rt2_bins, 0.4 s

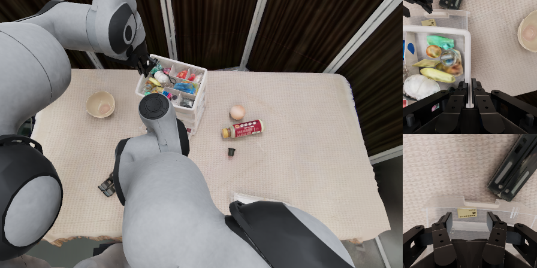R 433 65 85, 17 2 -99, 24 97 6, 51. L 617 136 223, -1 0 -100, 37 93 -1, 5. Camera 133 -35 842, 36 -2 -93, -5 -100 1

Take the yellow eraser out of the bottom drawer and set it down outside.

0 128 128 128 128 128 128 102 128 128 128 128 128 128 255
